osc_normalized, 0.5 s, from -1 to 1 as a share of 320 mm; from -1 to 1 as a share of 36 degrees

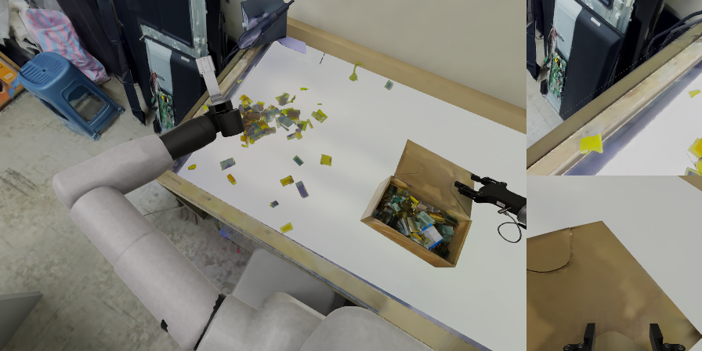R 594 -244 93, 49 59 -65, 77 -64 0, 49. L 467 531 48, 41 49 -77, 77 -64 0, 45. Camera 108 162 747, 31 17 -94, 49 -87 1

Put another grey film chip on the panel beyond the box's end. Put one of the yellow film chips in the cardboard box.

[0.000, 0.000, 0.000, 0.000, 0.000, 0.000, -0.41, -0.020, 0.037, 0.000, -0.005, 0.008, 0.073, -0.29]
